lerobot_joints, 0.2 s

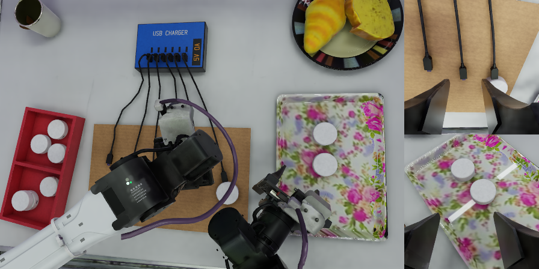R joints 36 72 23 -1 63 51, 277 -278 75, 75 -56 -35, -61 -79 -6, 75. L joints -53 129 114 -62 -14 -59, 297 -69 70, 31 -3 -95, 13 -99 7, 42. Camera 300 -206 705, 11 19 -98, 2 -98 -19
{"right_j1.pos": 35.9, "right_j2.pos": 72.2, "right_j3.pos": 22.7, "right_j4.pos": -0.6, "right_j5.pos": 63.4, "right_j6.pos": 51.1, "right_grip.pos": 85, "left_j1.pos": -52.9, "left_j2.pos": 129.4, "left_j3.pos": 114.1, "left_j4.pos": -62.0, "left_j5.pos": -14.0, "left_j6.pos": -59.4, "left_grip.pos": 48}

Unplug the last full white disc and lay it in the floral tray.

{"right_j1.pos": 56.5, "right_j2.pos": 70.2, "right_j3.pos": 22.6, "right_j4.pos": -9.0, "right_j5.pos": 69.3, "right_j6.pos": 59.9, "right_grip.pos": 86, "left_j1.pos": -58.3, "left_j2.pos": 138.6, "left_j3.pos": 126.8, "left_j4.pos": -65.6, "left_j5.pos": -17.4, "left_j6.pos": -67.7, "left_grip.pos": 49}
